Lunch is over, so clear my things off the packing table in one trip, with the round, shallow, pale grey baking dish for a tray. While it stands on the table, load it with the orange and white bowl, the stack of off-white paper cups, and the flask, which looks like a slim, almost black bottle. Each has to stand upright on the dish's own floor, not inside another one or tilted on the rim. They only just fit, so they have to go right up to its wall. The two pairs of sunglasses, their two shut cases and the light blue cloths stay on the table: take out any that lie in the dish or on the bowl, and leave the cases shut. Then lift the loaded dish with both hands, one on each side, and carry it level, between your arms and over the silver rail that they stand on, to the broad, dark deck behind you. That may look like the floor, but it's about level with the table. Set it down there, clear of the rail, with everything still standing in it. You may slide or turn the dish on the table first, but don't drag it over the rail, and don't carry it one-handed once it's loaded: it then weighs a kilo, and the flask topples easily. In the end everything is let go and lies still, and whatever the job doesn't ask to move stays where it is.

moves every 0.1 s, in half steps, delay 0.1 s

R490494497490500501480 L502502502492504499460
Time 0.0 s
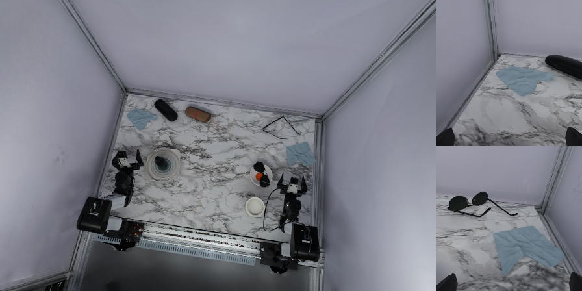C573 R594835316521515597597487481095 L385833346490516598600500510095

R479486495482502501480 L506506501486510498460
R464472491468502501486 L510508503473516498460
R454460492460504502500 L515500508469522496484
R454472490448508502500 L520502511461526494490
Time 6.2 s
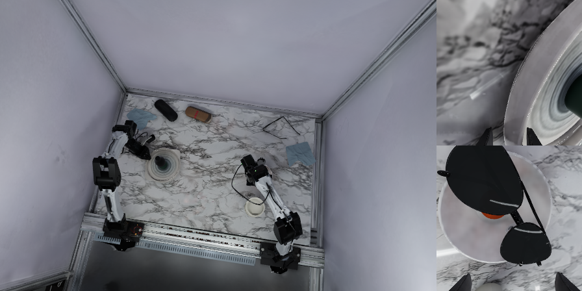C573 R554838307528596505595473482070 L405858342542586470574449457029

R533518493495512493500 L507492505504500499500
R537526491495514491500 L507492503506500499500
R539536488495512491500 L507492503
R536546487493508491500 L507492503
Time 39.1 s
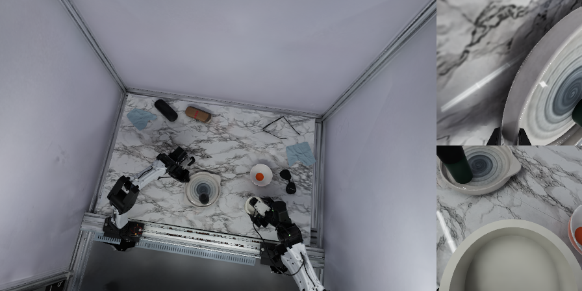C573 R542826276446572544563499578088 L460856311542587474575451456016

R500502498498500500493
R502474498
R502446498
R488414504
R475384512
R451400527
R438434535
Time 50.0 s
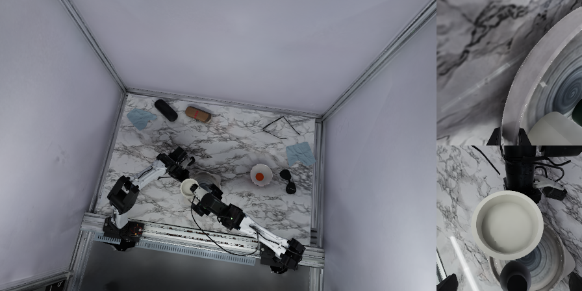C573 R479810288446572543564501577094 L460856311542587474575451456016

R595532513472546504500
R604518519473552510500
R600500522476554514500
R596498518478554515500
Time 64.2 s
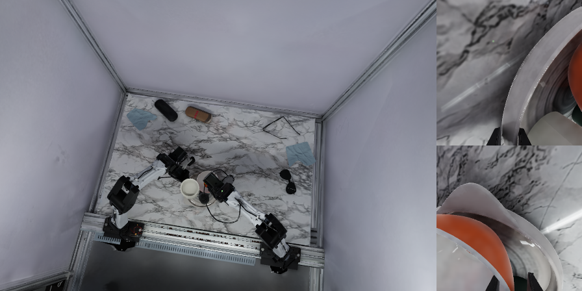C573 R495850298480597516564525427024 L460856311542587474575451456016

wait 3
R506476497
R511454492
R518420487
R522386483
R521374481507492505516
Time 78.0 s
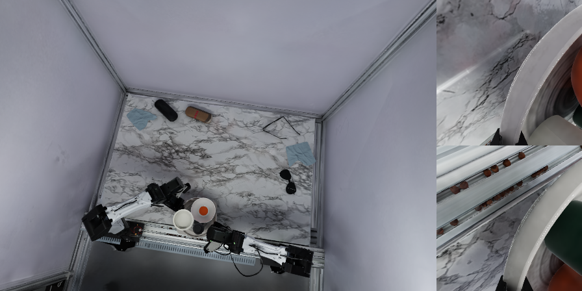C573 R493845251458587526425451545011 L455843273541587473574451454011

R497512409 L498522419
R496512404 L498524415
R496512402 L498522413
R497510408 L498522419
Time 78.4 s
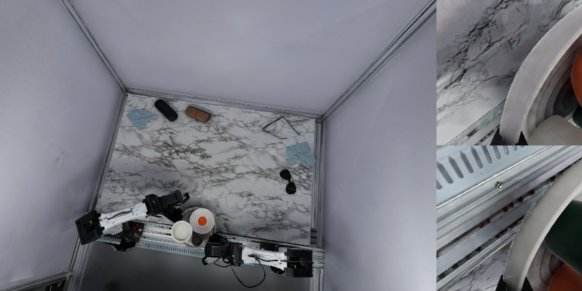C573 R491845239458587526426451545011 L454844261541587472574451454011

R494510404 L496522416
R492512400 L492524414500500500490
R490514406 L492524418
R490516400 L490526415
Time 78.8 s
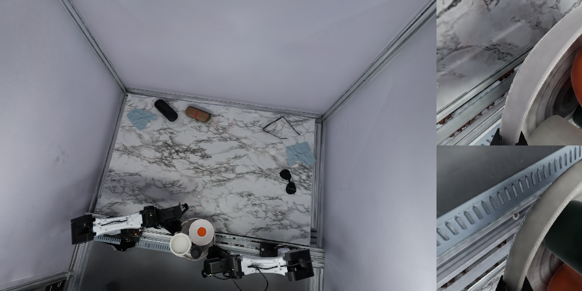C573 R491845226458587526425451545011 L454843248542587472573450454011

R490514400 L491524412
R492516406 L492526420
R492516402 L492526414
R492516400 L493526412
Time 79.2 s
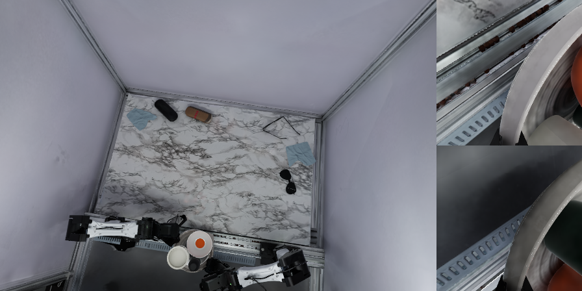C573 R489845214458587526425451545011 L452843236542587472573450453011

R492516404 L494526418
R492516400 L494526414
R492516400 L493526410
R494516406 L496524416
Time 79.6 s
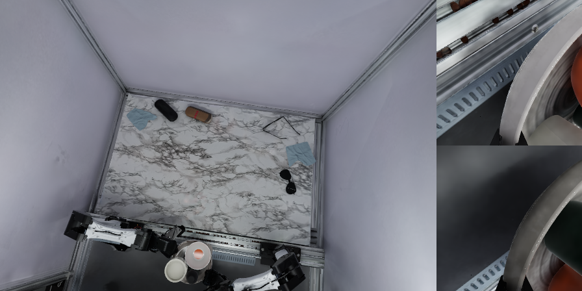C573 R487845201459587526425452546011 L450843224542587473573450452011

R495518398 L497524409
R499518395 L501524407
R500516403 L502522413
R500516399 L501520409
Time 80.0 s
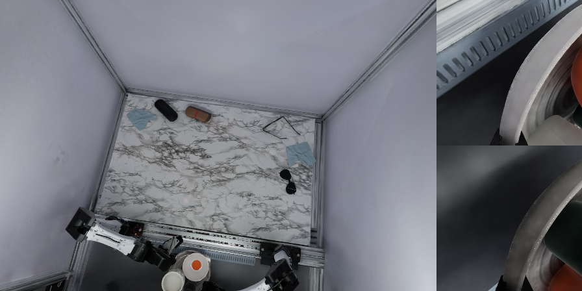C573 R485845189460588526425452546011 L448844212542587473572450452011

R500514401 L501520409
R500514405 L502520413
R501516411 L502522417
R504526429 L505532437498494500490
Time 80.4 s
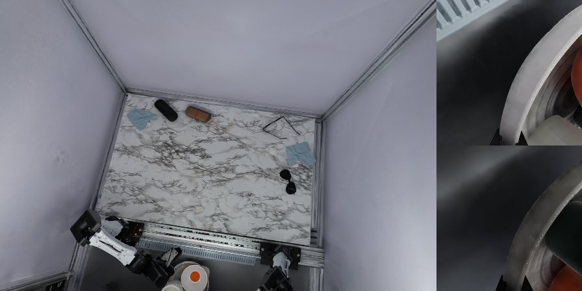C573 R483845177461588526425453547011 L447844201541587473572451451011

R506534443 L506540447498494500490
R508546456 L508552460498494500490
R507554463 L508560469498494500490
R505554467 L506560473496494501490
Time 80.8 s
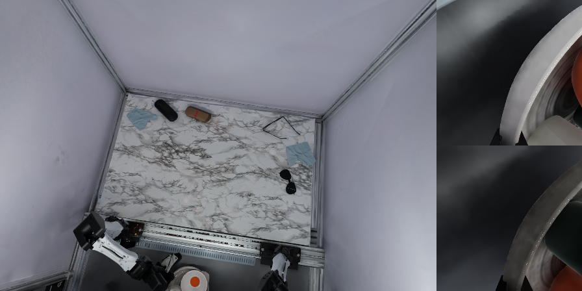C573 R484848173462589527425454547011 L447846196541587474572451450011

R502556471 L502564475496494501490
R502558473503498506491 L501564480496494501490
R502556475503496506491 L503564479496494501490
R502548475503496506491 L501554480494494501490
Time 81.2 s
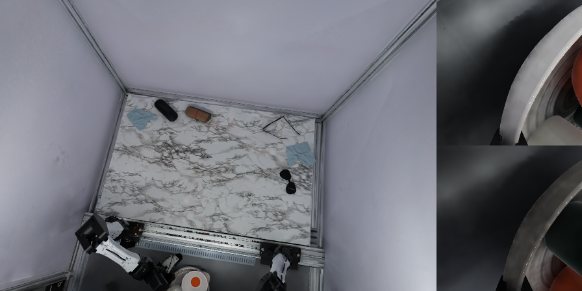C573 R484852172463589527425454547011 L448851195541587474571452449011

R502544475503496506491 L501550480494494501490
R502542475503498506491 L501548480494494501490
R502544475503498506491 L501550480494494501490
R501548476503496506491 L501552480494494501490
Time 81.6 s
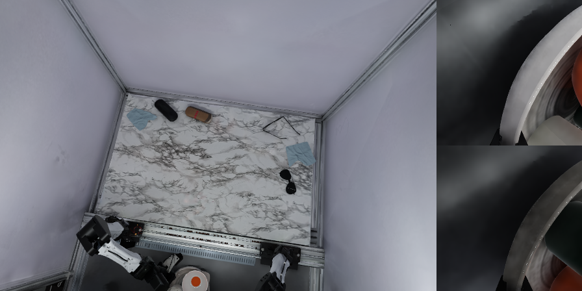C573 R484855172463589527425454547011 L448853195541587474571451449011

R503548477503496506491 L501552482494494501490
R503544477503496506491 L499548482494494501490
R503538477503496506491 L499542482494494501490
R503532477503496506491 L499536482494494501490
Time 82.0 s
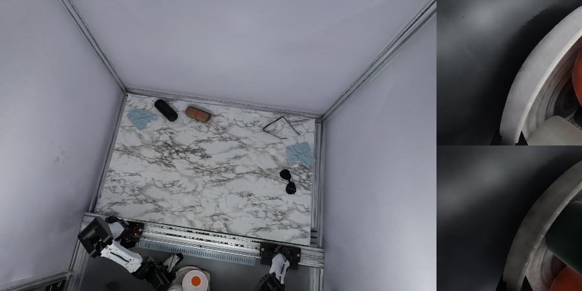C573 R484858172463589527425454548011 L448856195541588475571452449011

R503530477503496506491 L499534482494494501490
R503530477503496506491 L499534482494494501490
R501528480503496508491 L500530484496494501490
R500522484505498507491 L500522488496494501490
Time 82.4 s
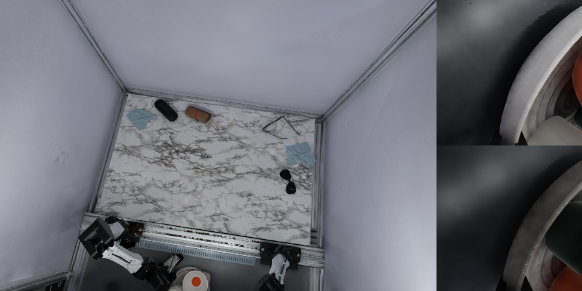C573 R484859170463589525425455548011 L448858194541587474572451450011

R501518490507498507491 L499516494
R502514498509498505491 L500514500
R502514502510498503491 L501512506
R503514504508496501491 L499512506
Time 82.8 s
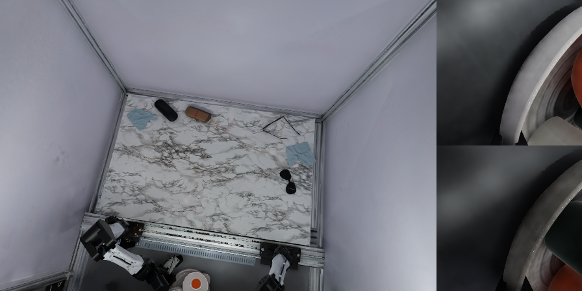C573 R484860168461589525426454549011 L448859192542587472572450452011

R501512504506496499490 L499512506
R503512504504496497490 L499512506
R503512504 L499512506
R503512504 L499512506
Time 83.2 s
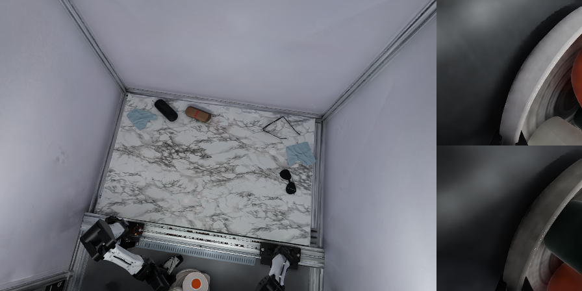C573 R484860168459587526427451548011 L448859192542586472572450452011

R503512504 L499512506
R503512504 L499512506
R503512504 L499512506
R503512504501498496490 L499512506
R503512504501498496521 L499512506502498502521
R503512504501498496521 L499512506502498502521
R503512504501498494519 L499510506502498502519
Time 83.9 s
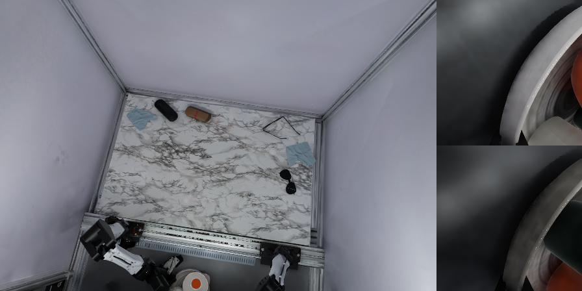C573 R483860168457586528428448547021 L448859191542586472572449452021

R507510503494498489500 L500508512
R510512501494500487500 L498510512505498503500
R512512498492500487500 L496510513505498503500
R512512498492500489500 L495510511505500503500
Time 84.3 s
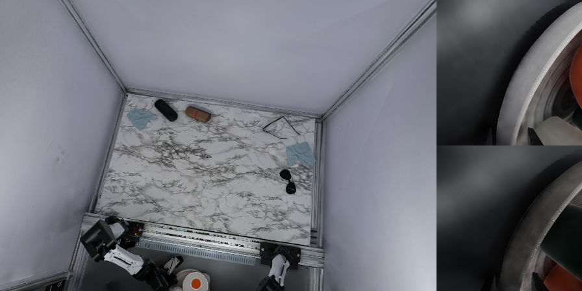C573 R483860168455584530428446544030 L448859191543586471571448453031

R512510498492500489500 L495510511505500503500
R512510498494500489500 L495508509
R512510498494500489500 L493508509
R512510498492500489500 L495508509
R512510498492500489500 L495510509
R512510498492500489500 L495508509
R512510498492500489500 L495508509
R512510498494500489500 L495508509
R512510498494500489500 L495508509
R512510498492502489500 L495508509
R512510498492502489500 L493510509
R512510498494502489500 L495508509
R512510498494500489500 L495510509
R521488491493502491500 L484488516
R532468485493502491500 L473468522
R547438475493502493500 L458438532
R558408467491504495500 L449408536500500502500
R559392463492504497500 L458396528
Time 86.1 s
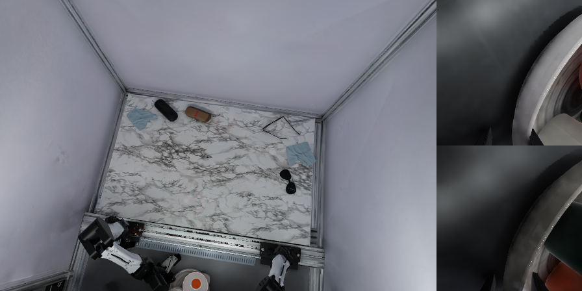C573 R485860168458586530427449544031 L444857194540588474573452452031

R549376463491504505500 L463402522495502497500
R534386469487504508500 L477434509
R519406481489504510500 L492452499495502497500
R507428493489506510500 L505458489493502493500
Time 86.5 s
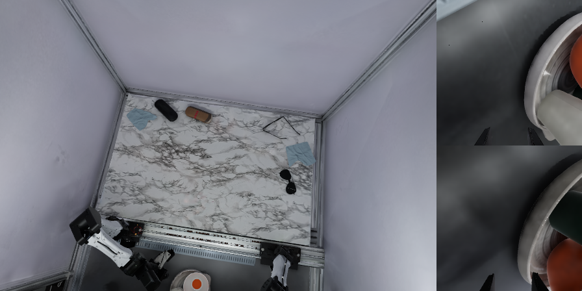C573 R492852164461587530424451544031 L438849200539589475574454451031

R501438496491504509500 L512456482490502489500
R497438492489504510500 L515452478488502488500
R497438490490504512500 L515452478488502488500
R497442490490504512500 L515454478488500488500
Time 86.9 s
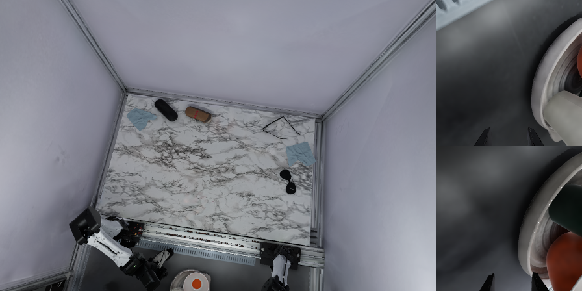C573 R493851164462587530425452544031 L437849200538589476574455450031

R497454490491502509500 L514464482490500489500
R499474494495500505500 L509482491495500495500
R500496498 L506496497
R502510500 L504500499
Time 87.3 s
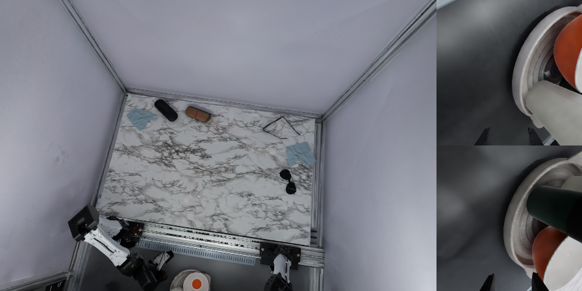C573 R492843163458587526428450549031 L438844198541586472572450452031

R502512500 L504500499
R502510500 L504502501
R500510500 L502502500
R500510502 L502502500
R500510502
R500510502
R500510502
R500510502
R500510502
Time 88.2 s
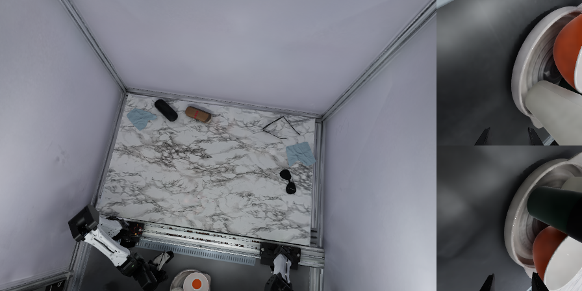C573 R493843163458587526428450548031 L439844198541586472572450452031

R500508502
R500508502
R500508502
R500506502
hold
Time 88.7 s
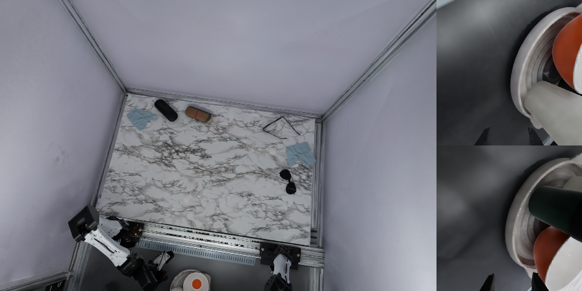C573 R493843163458587527428451548031 L439844198542586472572449452031

hold
hold
hold
hold
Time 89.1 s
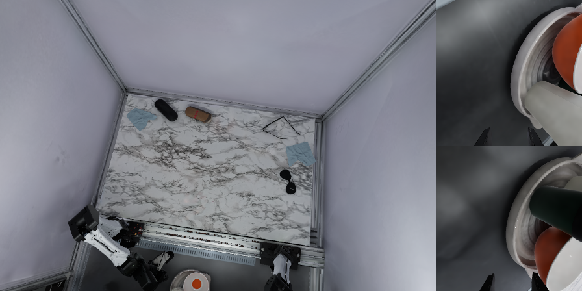C573 R493844163458587527427451548031 L439844198542586472572449452031

hold
hold
hold
hold
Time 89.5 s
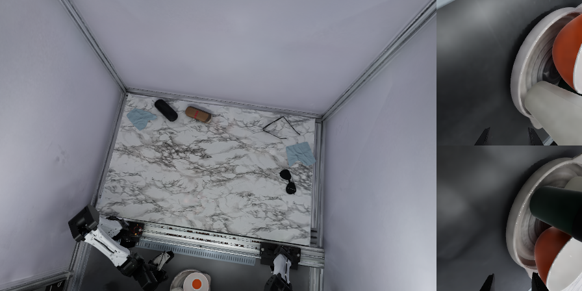C573 R493844163458587527427451548031 L439844198542586472572449452031

done
